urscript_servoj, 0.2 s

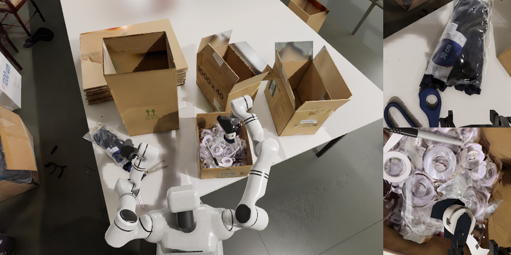R joints 82 66 -126 -38 -98 -91 79, 515 -283 220, 27 -8 -96, 85 48 20, 44. L joints -53 -114 84 97 177 124 -268, 417 252 100, 34 28 -90, 89 -41 21, 62. Camera -148 -7 1297, 52 -4 -85, -7 -100 0
servoj([1.4326, 1.1457, -2.2014, -0.6707, -1.7041, -1.5807, 1.3727]) # right
rq_move(73) # right
servoj([-0.9166, -1.9877, 1.4620, 1.6910, 3.0946, 2.1556, -4.6735]) # left
rq_move(0) # left

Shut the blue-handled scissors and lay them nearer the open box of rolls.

rq_move(70) # right
servoj([-0.9968, -1.9711, 1.4467, 1.5677, 3.0255, 2.1989, -4.8520]) # left
